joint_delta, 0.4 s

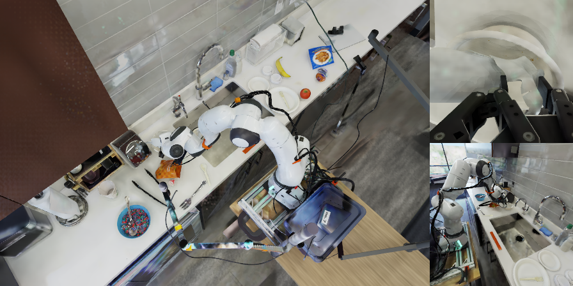R joints 29 37 4 -106 -79 156 74, 611 376 239, 60 -4 -80, -36 88 -32, 39. Camera -145 622 1713, 34 -30 -89, -65 -76 0

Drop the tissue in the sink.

R478468486447420581424465
